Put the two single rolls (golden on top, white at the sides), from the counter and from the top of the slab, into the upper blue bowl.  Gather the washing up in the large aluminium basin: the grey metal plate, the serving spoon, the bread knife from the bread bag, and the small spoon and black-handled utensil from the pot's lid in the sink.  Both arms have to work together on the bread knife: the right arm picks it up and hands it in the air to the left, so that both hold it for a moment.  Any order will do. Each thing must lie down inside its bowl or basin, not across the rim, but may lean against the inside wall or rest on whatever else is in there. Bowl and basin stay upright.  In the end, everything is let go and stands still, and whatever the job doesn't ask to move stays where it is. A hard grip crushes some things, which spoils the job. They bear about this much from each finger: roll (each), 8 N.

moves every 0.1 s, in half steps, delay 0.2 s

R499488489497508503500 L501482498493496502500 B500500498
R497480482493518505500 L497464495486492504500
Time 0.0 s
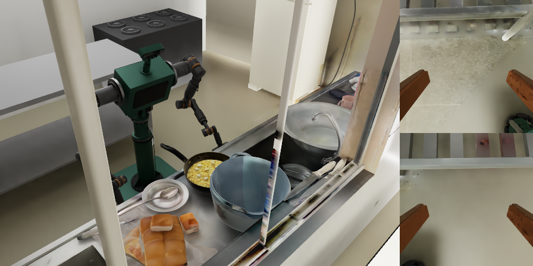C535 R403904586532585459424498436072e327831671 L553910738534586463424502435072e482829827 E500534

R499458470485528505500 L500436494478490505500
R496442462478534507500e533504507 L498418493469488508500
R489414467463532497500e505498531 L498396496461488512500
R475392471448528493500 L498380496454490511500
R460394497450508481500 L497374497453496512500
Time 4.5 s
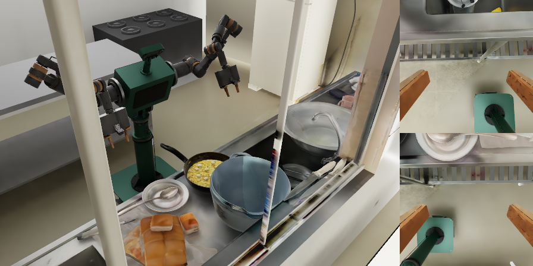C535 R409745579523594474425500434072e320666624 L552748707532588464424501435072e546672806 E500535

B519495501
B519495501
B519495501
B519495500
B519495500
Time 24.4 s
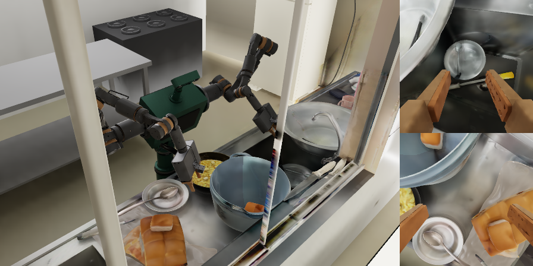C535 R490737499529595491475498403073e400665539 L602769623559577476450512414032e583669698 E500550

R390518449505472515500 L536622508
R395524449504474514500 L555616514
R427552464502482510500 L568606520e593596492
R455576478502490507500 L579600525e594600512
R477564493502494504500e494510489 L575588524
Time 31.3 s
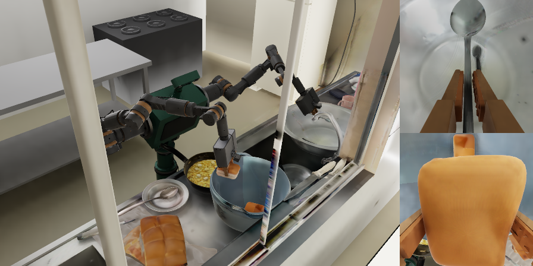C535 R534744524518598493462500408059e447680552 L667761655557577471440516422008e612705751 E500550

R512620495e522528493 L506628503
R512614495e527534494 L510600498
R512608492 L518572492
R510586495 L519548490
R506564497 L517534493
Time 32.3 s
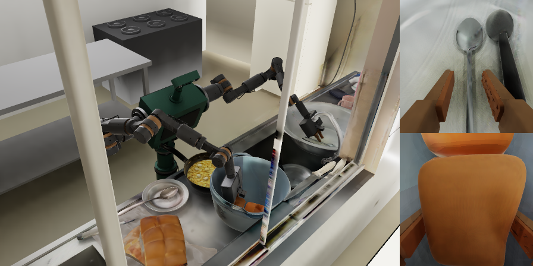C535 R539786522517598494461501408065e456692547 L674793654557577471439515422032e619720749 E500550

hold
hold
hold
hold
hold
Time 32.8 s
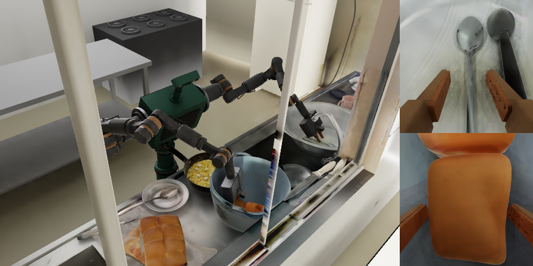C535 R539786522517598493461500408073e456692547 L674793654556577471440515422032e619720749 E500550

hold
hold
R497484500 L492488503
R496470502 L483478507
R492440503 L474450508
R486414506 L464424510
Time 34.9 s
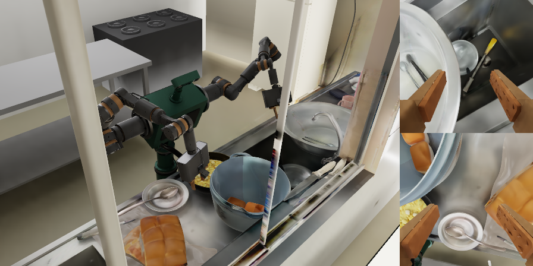C535 R493740503513599498432508427041e418666546 L602746638517585451401514489040e601687748 E500550

R399528519520564502500 L384492455507544504500
R399528519520564502500 L387496452507544504500
R398528521520564502500 L388498448507544504500
R399528519520564502500 L391500445507542504500
R399530519520564502500 L388504442507542504500
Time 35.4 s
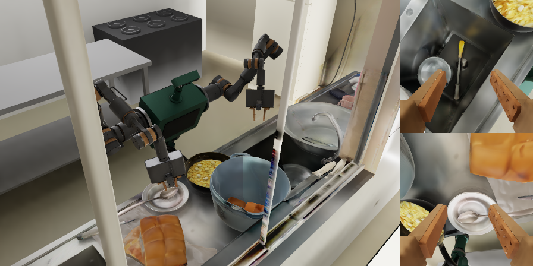C535 R466748509514599509403515482037e398659551 L571743625493589454406509532040e597678731 E500550

R401530521520564502500 L391506442506542505500
R399528519520564502500 L391506439506542505500
R401528521520564502500e437496534 L402506447507538504500
R402530519518564500500e440498537 L413506453506534503500
R403534518518562500500 L439504466504524501500e499522424
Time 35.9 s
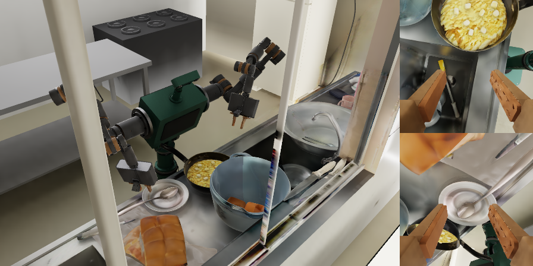C535 R439757514520596517411510545037e379658557 L542744610474590466425503566040e594676706 E500550

R405538519518562500500 L462504479504514501500e506524446
R433562515513544501500 L481504491500506503500
R458582508510526501500 L496502499
R482564505506512500500
R496544504
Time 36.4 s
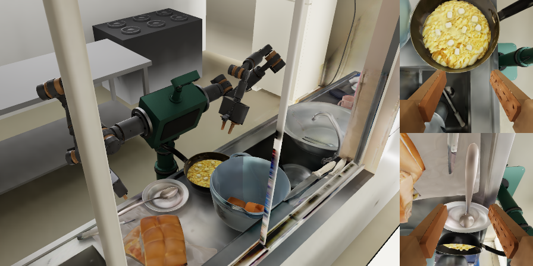C535 R418771518528594519441501581037e366659561 L532744605469590471434501575040e593679691 E500550

R500520503 Le508512491
R501504501 Le508512494
hold
hold
hold
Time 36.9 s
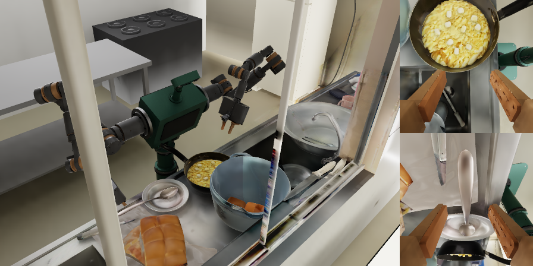C535 R418777518528594519443501582037e365661557 L532745605469591472434501575040e594680691 E500550

hold
hold
hold
hold
R503514500
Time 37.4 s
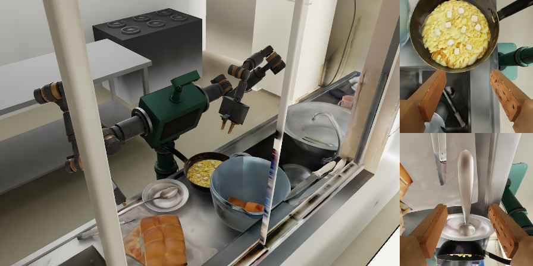C535 R418777518528594519443501582037e365662556 L532745605469591471434501575040e594680691 E500550

R506528503
R512544508501498501500
R515554508
R513548509
R512540511
R510532509
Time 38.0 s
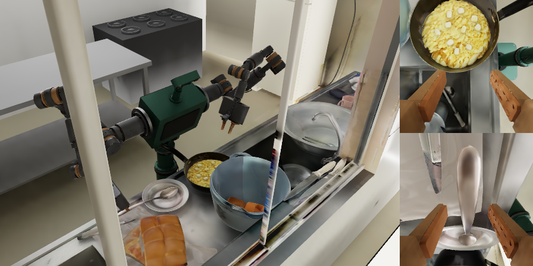C535 R420788519527594519442500581037e367664549 L532745605469591471434501575040e594680691 E500550

R509528508
R504514504500498500464
R500504503500500500464
R500500500500500500474
R501500501500500500479
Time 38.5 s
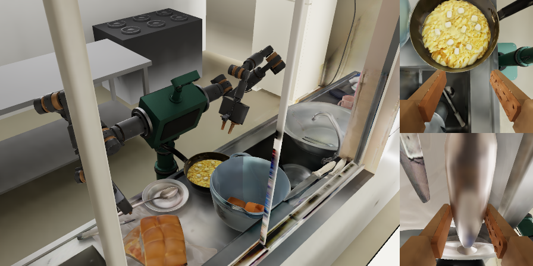C535 R422793521527594520441500581023e369666545 L532745605469591471434501575040e594680691 E500550

R503500500500500500479
R501500499500500500479
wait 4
R500486500
R500474500
R503448500
R506428503
R526414516499498499490
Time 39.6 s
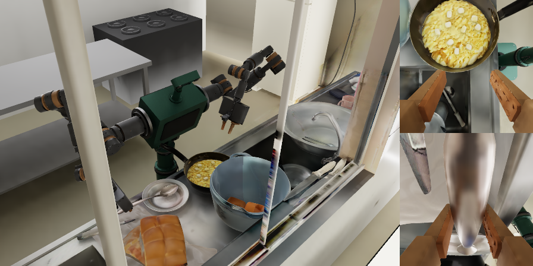C535 R422787522527594520441500581023e369663550 L532745605469591471434501575040e594680691 E500550

R547408529500496500490
R565414542499494501490
R575424551
R585448560499496499490
R593472564499496499490
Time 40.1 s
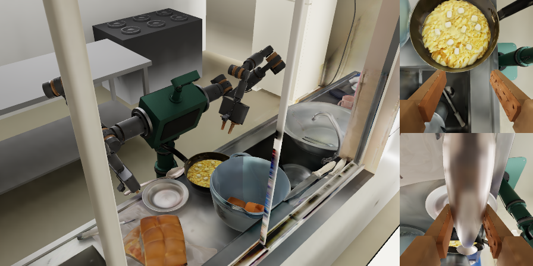C535 R435765531527594521439499580023e376656566 L532745605469591471434501575040e594680691 E500550

R597486571500496500490e570486541
R596496573499494501490e576490538
R596500573
R596498573
R599498572500496500490
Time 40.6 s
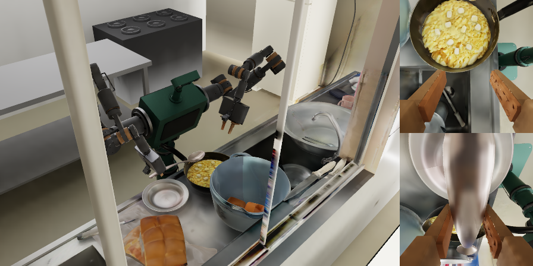C535 R461760549527594522437500578023e392653578 L532745605469591471434501575040e594680691 E500550

R596500570
R595500571500496500490
R598500574499494501490
R595500571
R596500570500496500490
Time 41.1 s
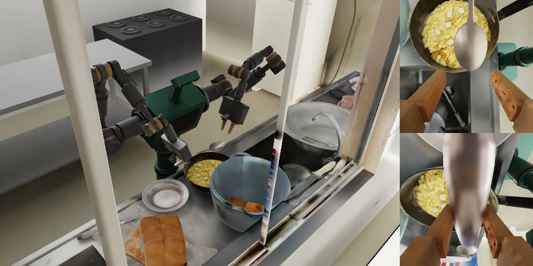C535 R488759568526594522435501576023e410654587 L532745605469591471434501575040e594680691 E500550

R575502557
R562500548
R552498538500498500490
R546500533
R525502517
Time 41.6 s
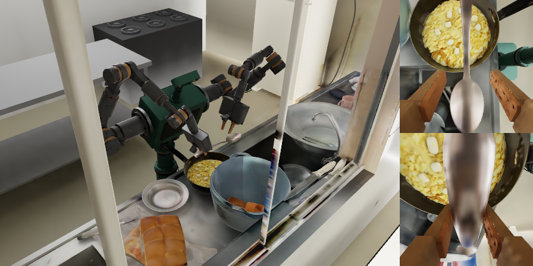C535 R508759583526594523433500575023e423658593 L532745605469591471434501575040e594680691 E500550

R506502505
hold
hold
L497510495
L492520490503498500500
L484538485
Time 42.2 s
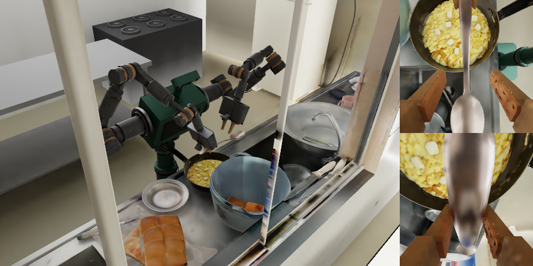C535 R511759585526594523433500574023e426659595 L532745604469590471434501575040e594680690 E500550

L479550481
L482548487500498500500
L487538488
L491530492
L491524495
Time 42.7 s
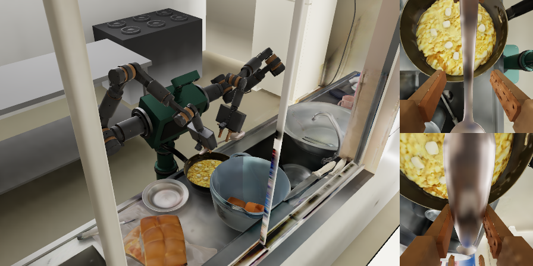C535 R511759585526594523433500574023e426659595 L528755600469590471432501574040e592681685 E500550

L496512496501500499460
L500504500501500499460e505508494
L500502500500500500469e508508497
L499500499499500501481
L500500500500500500488
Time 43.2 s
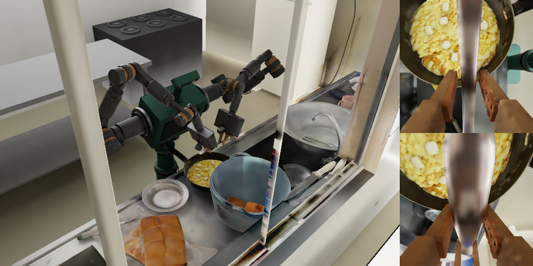C535 R511759585526594523433500574023e426659595 L527759600470591472433501574013e592682682 E500550

L500500500500500500488
L500500500500500500488
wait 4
R500500500500498500518
R500498500500498500518
R500498500500500500514
hold
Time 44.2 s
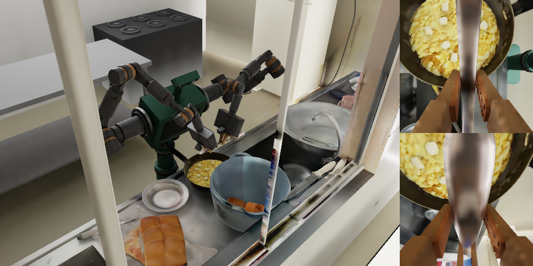C535 R511759585526594523433500574037e426659595 L527759599470591472433501574013e592683682 E500550

hold
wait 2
R496486496
R493472493
R480452480 L510496509500498500490
R466438469 L524496519500494500490
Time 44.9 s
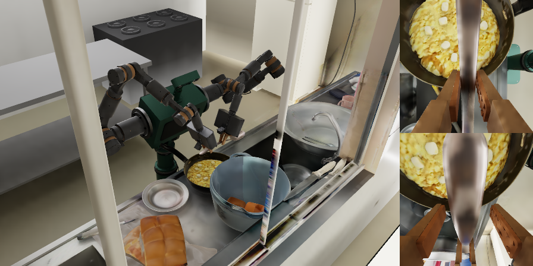C535 R510756585525594524432500574040e424658594 L527759599470591472433501574013e593682684 E500550

R444466455499504499507 L551492535500486500490
R423496442499506499507 L575486551500478500490
R413508438500506500500 L593482561500474500490
R409510434501508501500 L603480568500472500490
R400512429501508501500 L609480568500468500490
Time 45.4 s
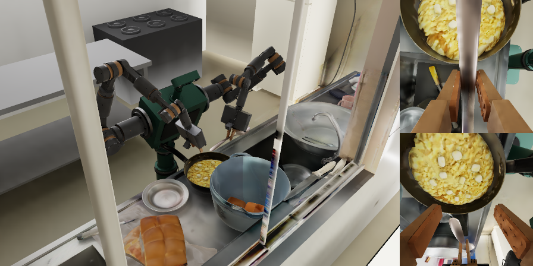C535 R493750572526594522435500576047e411654591 L542757610474591468422500563013e599683699 E500550

R394514427500508500500 L611482565500464500490
R394514427501508499500 L612484558499460501490e530534602
R397514429501508499500 L613486553500458500490e523538591
R394514427501508499500 L619490547500454500490
R395514425500508500500 L618490542499452501490
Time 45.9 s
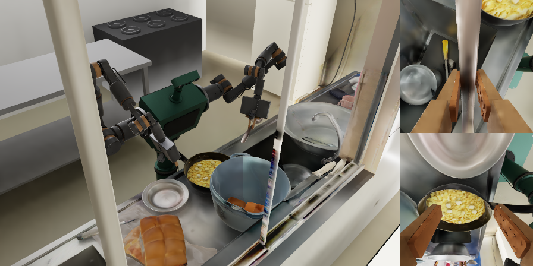C535 R465754552527594520440500580047e393652583 L573753627487592462405500532013e607688725 E500550

R397514426500510500500 L617490540501450501490
R395514425501508499500 L620490540501450501490
R398514428501508499500 L620494540500450500490
R395514425500508500500 L623492540500448500490
R397514426500508500500 L618494539501450501490
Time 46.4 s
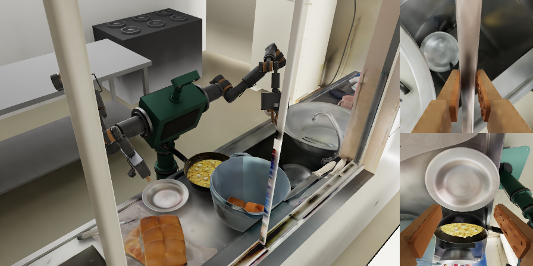C535 R437758532528594518446500584047e375655574 L606751638506592461401500485013e610696741 E500550

R394516427501510499500 L621494541503450500490
R397516426501508499500 L618500542501454499490
R394514424500508500500 L620504543500458500490
R395516425499508499500 L614514546501466501490
R397516426499508499500 L612520549501470501490
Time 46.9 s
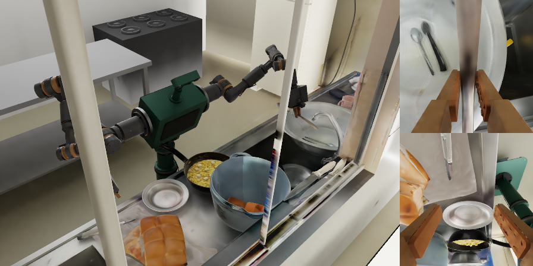C535 R411762514530594517451500587047e361660565 L636750648521592468416501446013e611700746 E500550

R398530425500508500500 L613526550500474500490
R404544425 L613530553500478500490
R420556434 L599528548501482501490
R433564443 L590524543501482501490
R457548461e491530457 L561518528500488500490
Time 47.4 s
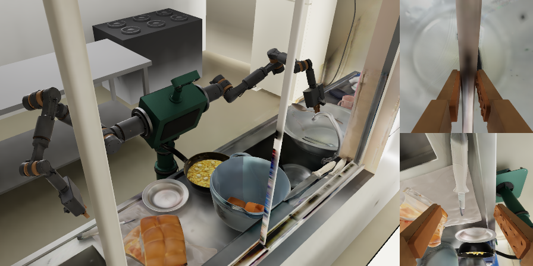C535 R382771492531594514456501590047e349670553 L669756663528593475433500426013e614706747 E500550

R475532477e498518472 L538512518500492500490
R488514492 L516506509
R499504499 L503502503
hold
hold
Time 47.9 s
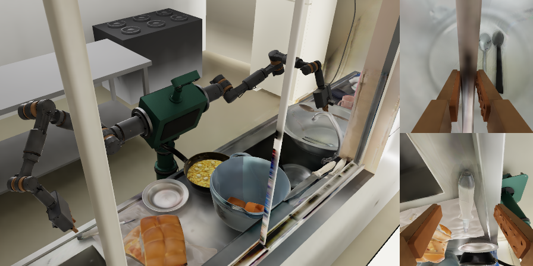C535 R375779486531594515456500590047e347676545 L679759668530593477439500421013e615708746 E500550

R504514501500502500500 L501514499
R509528502 L501526499
R514544505 L500558500
R519554506 L503582500
R516550509 L501602501
R515540508 L500608500
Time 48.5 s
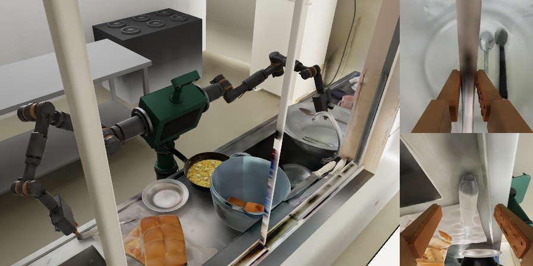C535 R378788487531594514457501590047e346678542 L680770667531592477438501421013e617712747 E500550

R513534506 L505588497
R510528507 L510562495
R504516504501500499460 L508544494
R501504501501500499460 L507532495
R500500500500500500463 L504516498500502500522
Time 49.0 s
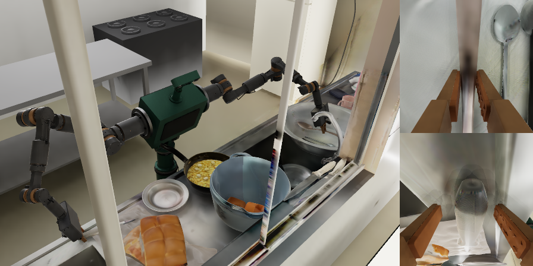C535 R381796488531594514457500590038e346681539 L681790665530593477438500421013e619720748 E500550

R500500500500500500473 L500504500500502500522
R500500500500500500474 L500500500500500500516
R500500500500500500474 L500500500500500500505
hold
hold
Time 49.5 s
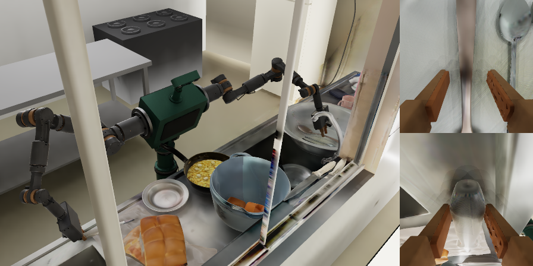C535 R381796488531594515457500590028e346681539 L682792665530593477438501422034e619720747 E500550

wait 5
R500484500 L496486502
R500468500 L492472506
R506442503 L481440507
R512420508 L471416506
R537412525499496501490 L463394496
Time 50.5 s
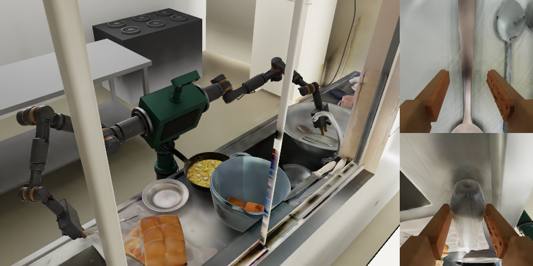C535 R381790489531594516457499590028e348677542 L680786667530593478438501422034e618718748 E500550

R560414541499492501490 L458384490
R577416555499490499490 L442384481499506499500
R583420561499490499490 L429394477499512499500
R590440564499490501490e557454556 L412422467499522499500
R597458571499492501490e561458552 L397446459499532499500
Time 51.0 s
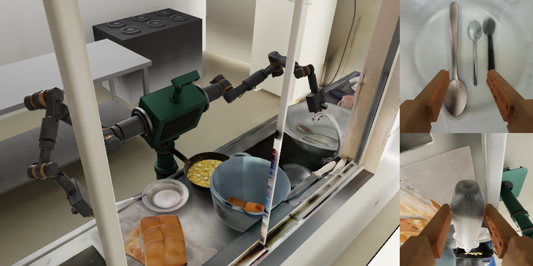C535 R397767500530594517451500587028e356666555 L665758664528593476435500424034e614710750 E500550

R601478577500494500490 L390466455499538499516
R602492575500494500490 L387480455497540497516
R604498579501492501490 L383484454499542499508
R602498578499492501490 L384484455499542501500
R602498578499494501490 L384486455497542500500
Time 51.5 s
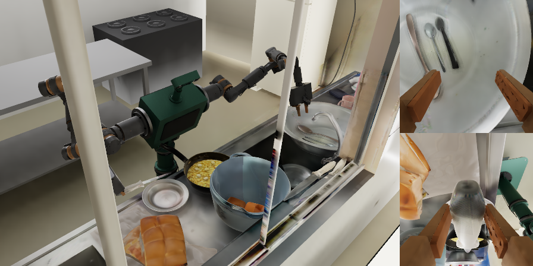C535 R425761521529594519446500584028e371657568 L635750652518592466412500452050e611703749 E500550

R605498581500494500490 L384486455499542499500
R602500578500494500490 L386486457499542499500e483454471
R604500579501494501490 L383486454499542499500
R604500579500492503490 L384488453500540497500
R604500579499492501490 L384492450499542499500
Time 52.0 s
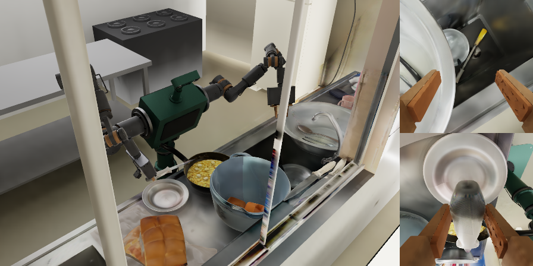C535 R454760542528594520442500581028e387653576 L603745639503591460400499490050e608694742 E500550

R605500578500494500490 L384496447500542500500
R605500578500494500490 L386498444500540500500
R604500579499492501490 L389500441499540499500
R602500578499492501490 L392502441500538500500
R602500575500494500490 L389504438500538500500
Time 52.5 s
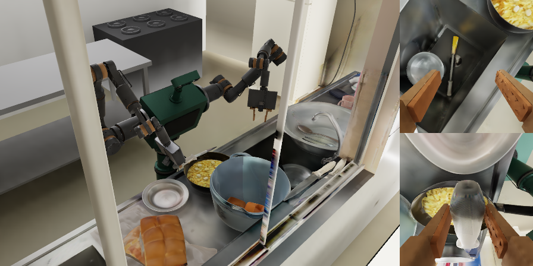C535 R482759563527594521437500578028e406654585 L571744624488591460404500530050e603683725 E500550

R598500574500494500490 L387506437501540499500
R575502557 L392508438501538499500
R558502544499496501490 L392508435499538499500
R553500540 L401506443500534500500
R553500540500496500490 L412506451500530500500
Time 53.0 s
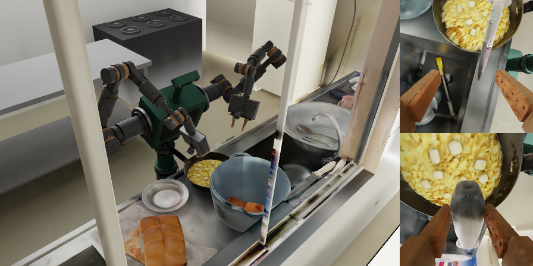C535 R505759579526594522434500575028e422658593 L542745607475591467422501562050e596678701 E500550

R528502523 L437506465500522500500e482516433
R506502505 L461504478500512500500e493518454
L478502488500506500500
L493502499
hold
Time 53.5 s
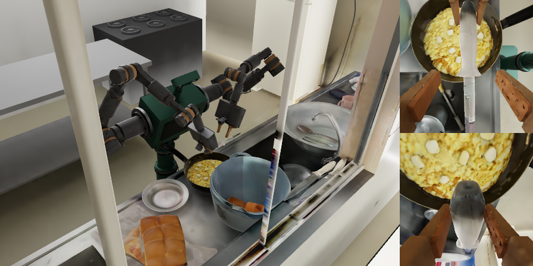C535 R512759585525594523433500574028e427660595 L527746599469591472434501575050e591680684 E500550

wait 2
L496510496
L491522492500498500500
L485540487501496501500
L481552483501496501500
L485546487
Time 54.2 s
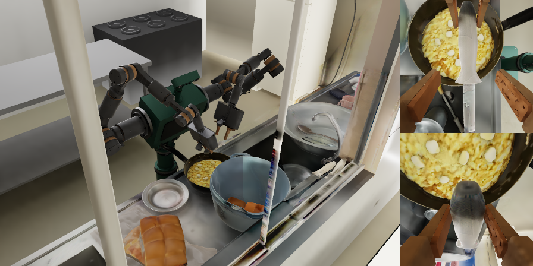C535 R512759585525594523433500574028e427660595 L525750597469590471432501574050e590681681 E500550

L488540489
L490530491
L491526492
L497514497500500500460
L499504501500500500460
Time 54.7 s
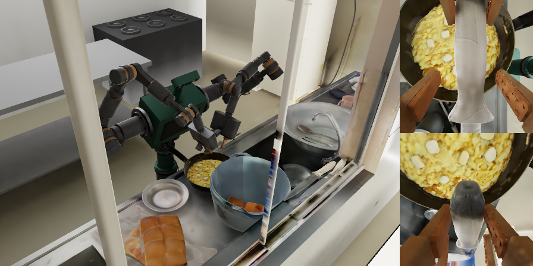C535 R512759585525594523433500574028e427660595 L522760593469591471432500573050e588683677 E500550

L500500500500500500460
L500500500500500500469
L500500500500500500469
L500500500500500500469
hold
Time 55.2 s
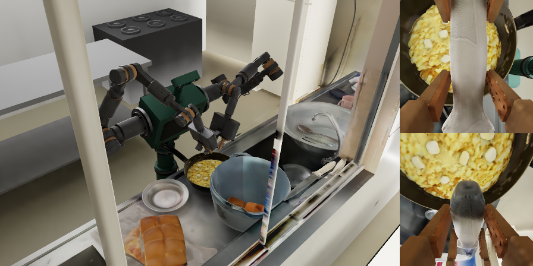C535 R512759585525594523433500574028e427660595 L521761594469591471432500573031e588683676 E500550

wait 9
R500498500499500499524
R500500500500500500524
R500500500500500500519
R500500500500500500508
hold
hold
hold
